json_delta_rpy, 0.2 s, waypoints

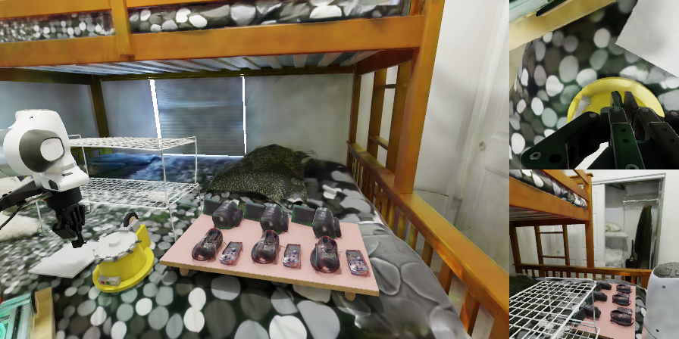R 186 287 133, 4 -1 -100, 40 92 1, 8. Camera 217 -471 509, 57 77 -30, 80 -60 -2

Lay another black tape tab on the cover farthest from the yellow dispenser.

{"arm": {"position": {"x": 0.7, "y": -0.6, "z": -0.6}, "rotation": {"roll": -0.2, "pitch": 0.0, "yaw": -0.2}, "grip": 0.00}}
